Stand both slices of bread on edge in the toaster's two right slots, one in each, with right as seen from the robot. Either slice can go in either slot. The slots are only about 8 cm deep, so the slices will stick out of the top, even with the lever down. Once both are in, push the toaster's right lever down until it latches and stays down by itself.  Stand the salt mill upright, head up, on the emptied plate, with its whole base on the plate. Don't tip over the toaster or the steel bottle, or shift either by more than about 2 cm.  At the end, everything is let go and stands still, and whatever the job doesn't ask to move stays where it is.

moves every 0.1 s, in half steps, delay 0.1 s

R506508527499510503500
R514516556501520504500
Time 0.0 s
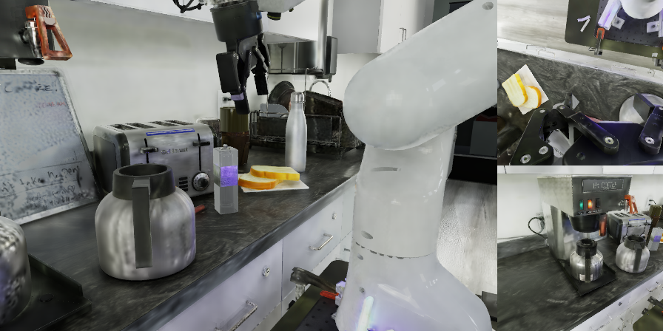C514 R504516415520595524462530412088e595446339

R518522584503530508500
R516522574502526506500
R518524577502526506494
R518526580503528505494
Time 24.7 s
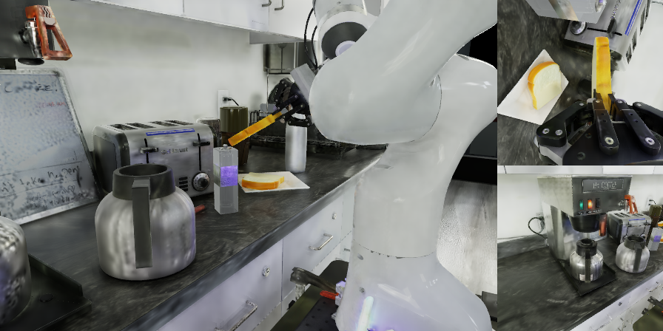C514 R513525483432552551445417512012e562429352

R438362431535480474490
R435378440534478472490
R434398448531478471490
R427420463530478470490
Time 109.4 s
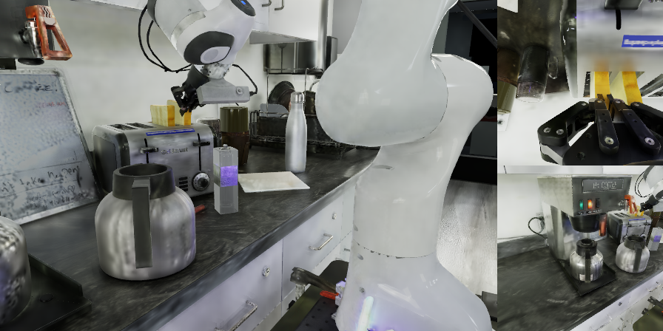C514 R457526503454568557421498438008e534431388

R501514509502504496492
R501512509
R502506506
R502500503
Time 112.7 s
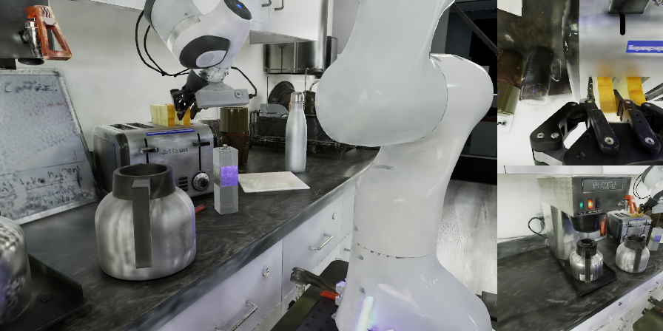C514 R457528503456569558420500440030e533431390

R497496502
R512468485
R525444469
R527446462
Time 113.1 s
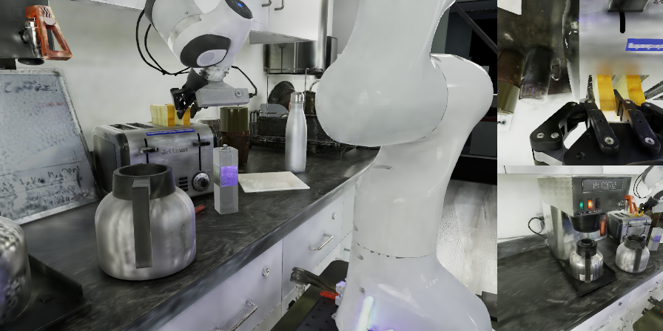C514 R458526504456568558420500440030e534431388

R541454436495502496500
R554462420489504495500
R554476427490504492500
R563500421484508487515
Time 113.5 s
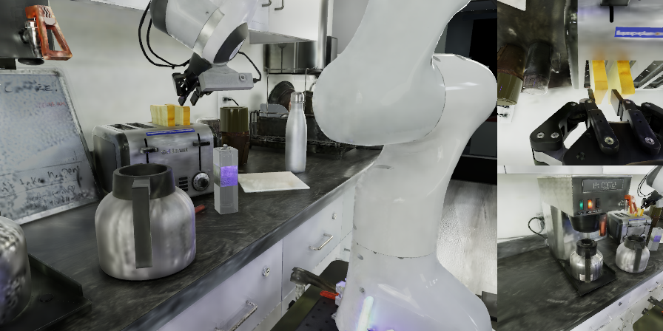C514 R461517497455569557421499439030e540428376

R562520417479510483515
R564534416475512481512
R567540416475514481515
R568540415475514478511
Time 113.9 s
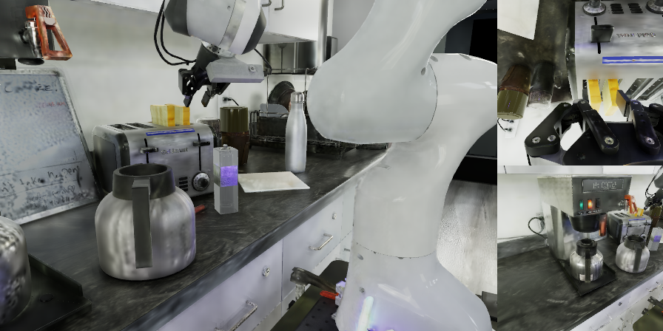C514 R468520487461577550419497441046e543427364

R568540418475516478511
R568538418474516476518
R567538421476516475512
R564534427479516476510
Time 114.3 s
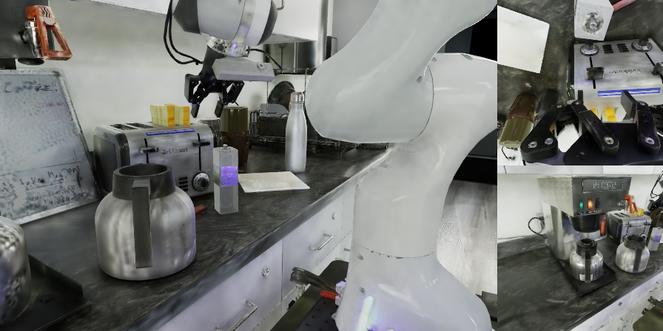C514 R476526473471588537416495446068e543429352

R553526450487514480500
R547522459489512483511
R542520466492510484511
R540520470492510484509
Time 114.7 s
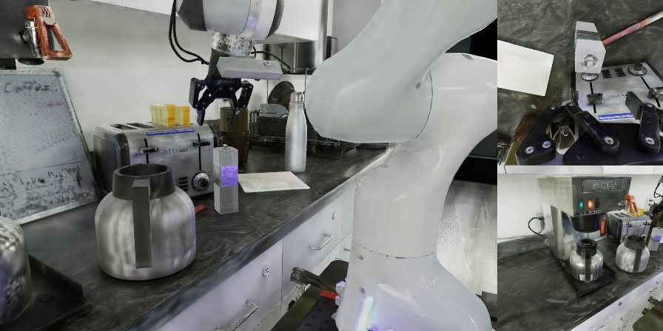C514 R482530464478593529414495449080e543431345

R536516475493510486500
R533514480495510486500
R530510487495508486500
R528510491498508487500
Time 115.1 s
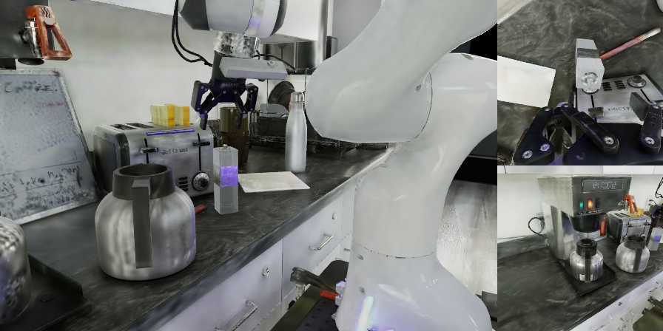C514 R485532460481595524413495451080e544432342

R526508492498508487500
R526510492498508487500
R524508493499508488500
R522506497502508489500
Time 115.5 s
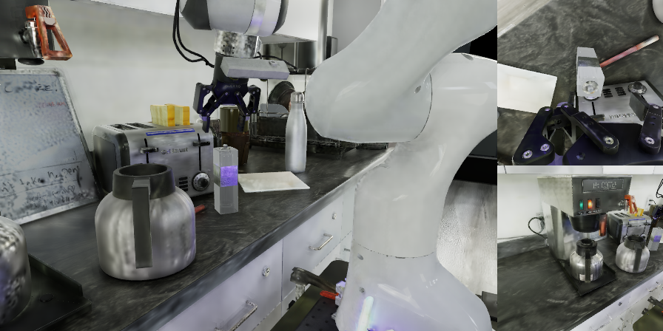C514 R487534457483596521412495452080e544432341

R518504502502506489500
R516502506503506491500
R514502507503506491500
R516502509503506491500
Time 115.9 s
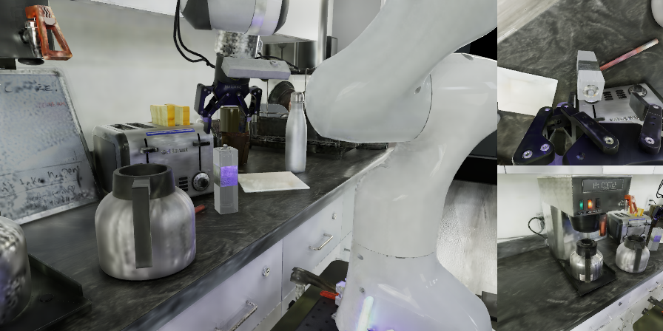C514 R487534457484596521412495453080e543433340

R516502509503506491500
R512502507504504492500
R506500506504502495500
hold
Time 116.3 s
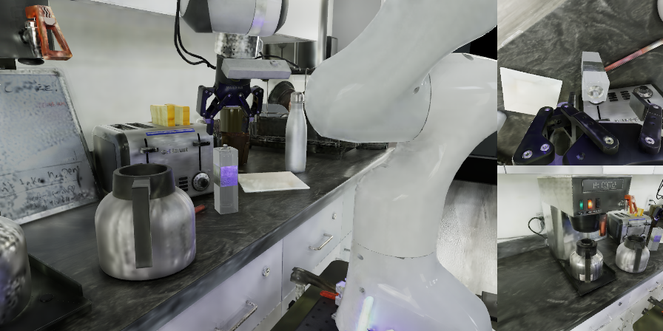C514 R489534457488597522411499454080e542433340

hold
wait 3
R497522507500502500500
R497544514500504500500
R493562519501506502494
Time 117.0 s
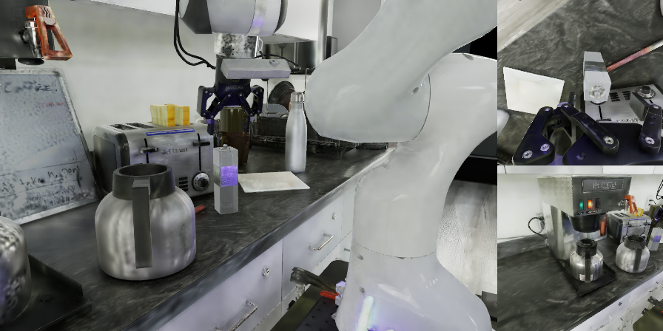C514 R489535458489597523410501455080e542433341

R490568521499504503494
R489564519498502504495
R488548518
R488540515499500503494
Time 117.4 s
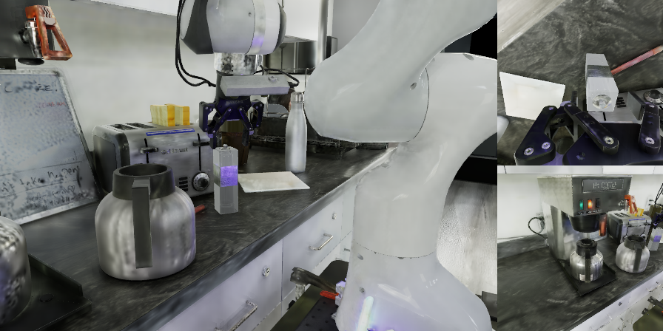C514 R489543460490597523410501457074e540431346

R487534513499500503494
R488530511501500502495
R488530511
R491528511
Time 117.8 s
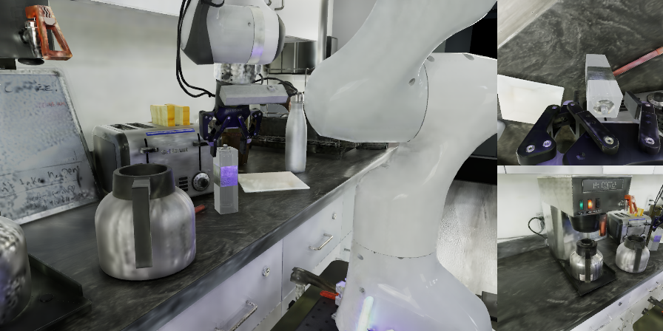C514 R489546461489597523410501457068e539430351

R491528511
R492526510
R491522508499500503460
R492516506499500503460
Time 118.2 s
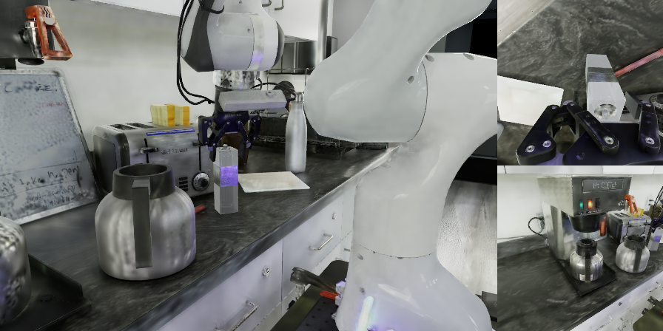C514 R488549461490597523410501457066e538429354

R493512504499500503460
R493508504501500502460
R494508506501500502460
R494508506501500502460
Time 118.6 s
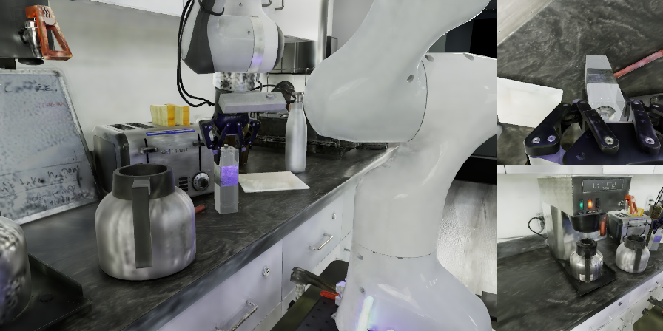C514 R488550461490597523410501457046e538429355

R493508504499500503460
R495508503
R496508501
R497508499
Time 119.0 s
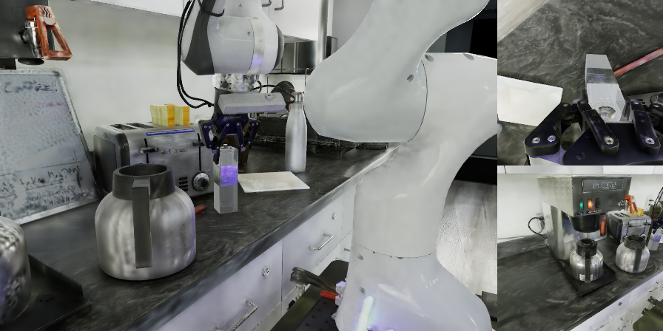C514 R488550462489596524410500457046e538429355

R497508499
R497508499
R497508499
R497508499
R497508499
R499508498
R499508498
R499508498
R499508498
R499474503
R502442506497498499490
R516436530497490499490
R528436556498482501490
R533446562500478500490
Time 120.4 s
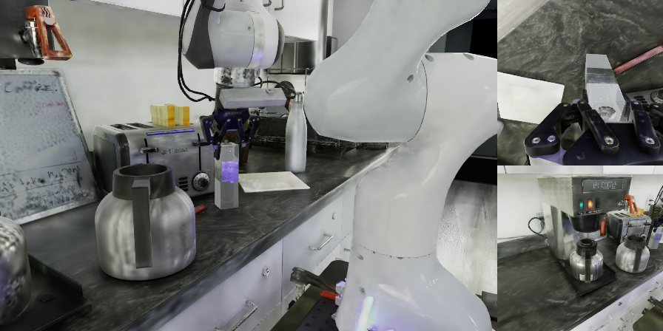C514 R489546466488596524411500455046e539429356

R538464571497476499490
R537478576496476501490
R537486583496474501490
R527490569496478501490
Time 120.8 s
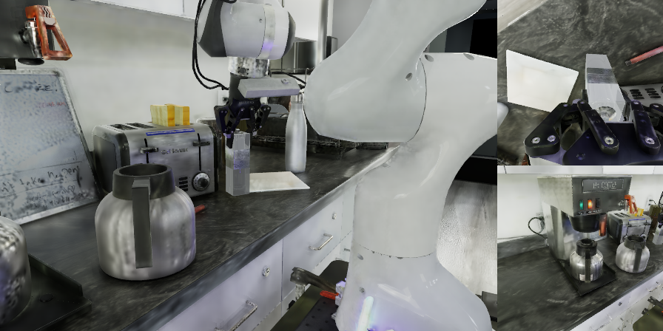C514 R496543475487596524415501448046e541428360

R528490573496484501490
R528488577496488501490
R532486587497492502490
R527486571497494502490
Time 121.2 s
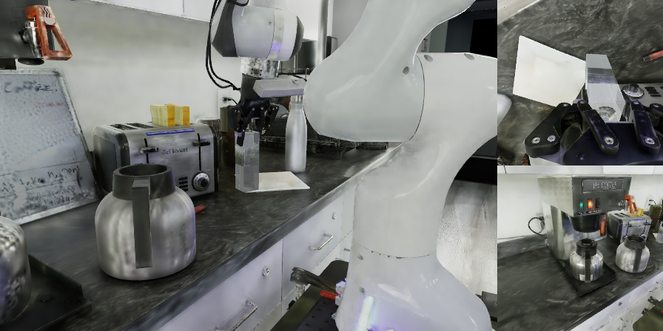C514 R501543485486596523418501443046e542427370

R529488575497500502490
R531488578496506501490
R536486585497510499490
R529486572496510501490
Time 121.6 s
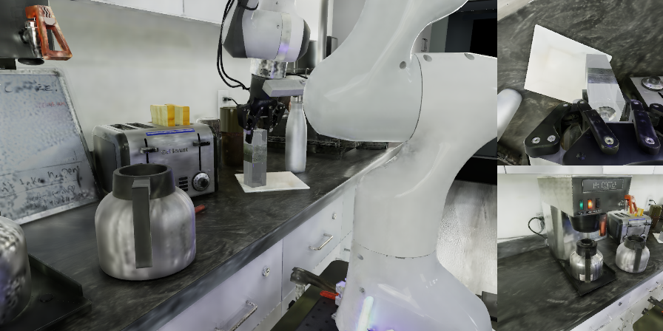C514 R507543497486596523416501445046e544428380

R527488564497512502490
R523488555496512501490
R521486549496512501490
R518486544496510501490
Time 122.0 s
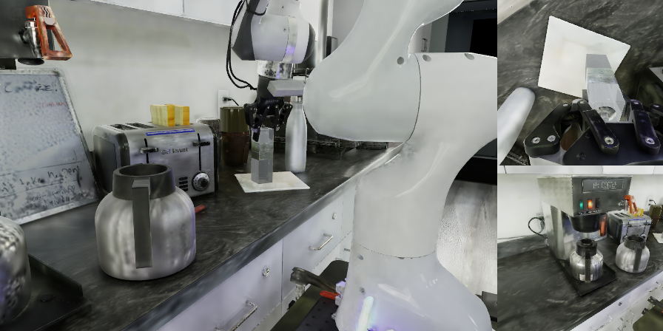C514 R511544504487596524413501450046e545429387

R516486538496508501490
R514486532497508499490
R512484525497506499490
R513484523497506499490
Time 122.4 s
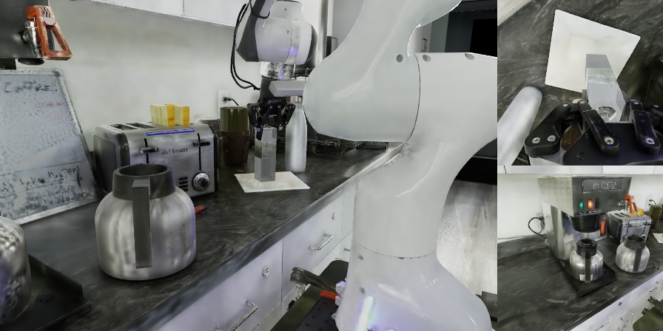C514 R513544510488596524411500454046e547430392

R512484521497506499490
R513484523497506499490
R510484518
R508484512
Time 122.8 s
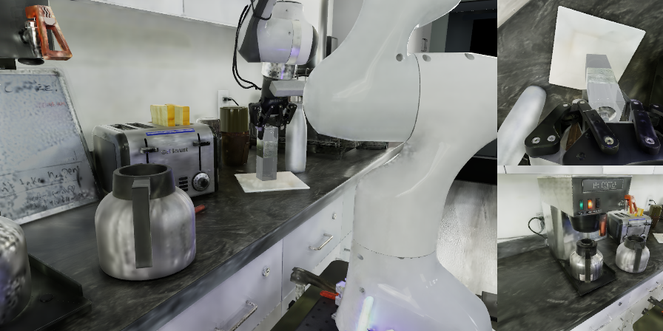C514 R514544512488596525410500457046e547430393

R506484508
R505484504
R505484504
R507484503
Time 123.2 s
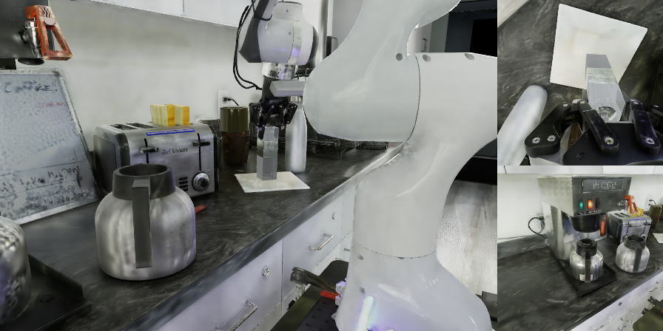C514 R515544513488596524410500457046e547430394

R504486502
R503490501
R499494498
R498498497
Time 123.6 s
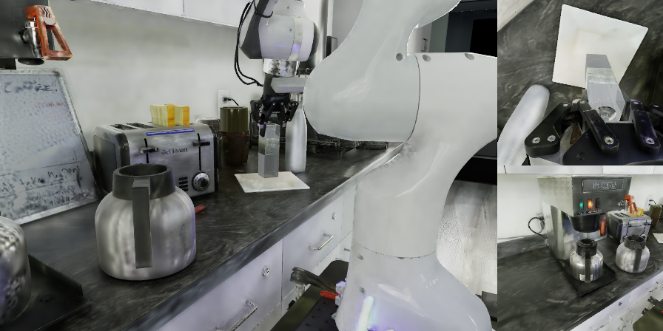C514 R516542514488596524409499458046e547430394

R497498495
R497498495
R498498497
hold
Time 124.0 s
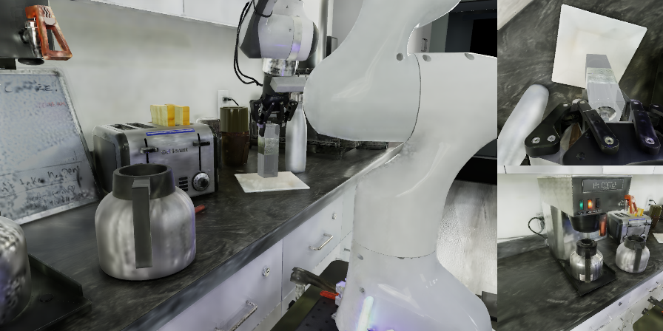C514 R515542514488597523410499457046e547430394

hold
hold
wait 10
R501512497
R502520499
